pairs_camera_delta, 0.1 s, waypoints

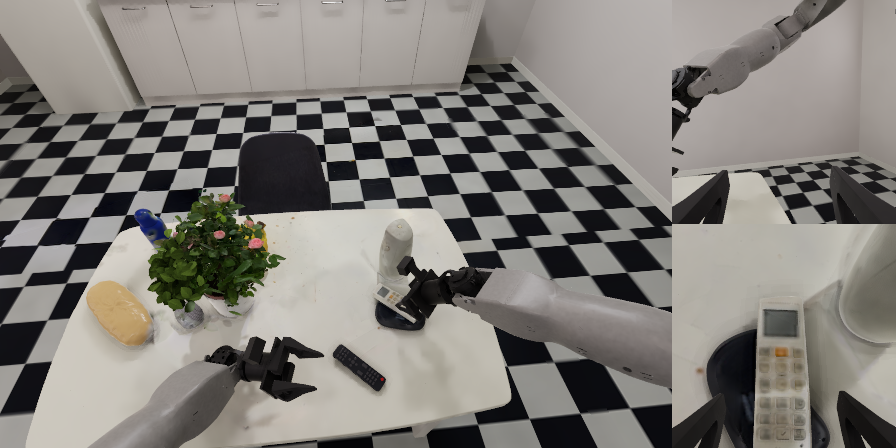R 185 190 872, -46 27 85, 61 -60 52, 69. L -43 287 650, 92 -9 -37, -18 74 -64, 61. Base. Camera 862, 0 -66 -75

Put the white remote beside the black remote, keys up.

R: position x=-6 y=-4 z=+21 rotation rx=-0.3 ry=+0.4 rz=-0.3 grip=+2 | L: position x=+0 y=+0 z=+0 rotation rx=+0.2 ry=-0.1 rz=+0.1 grip=+1 | base forward=+0 left=+0 turn_left=+0.0
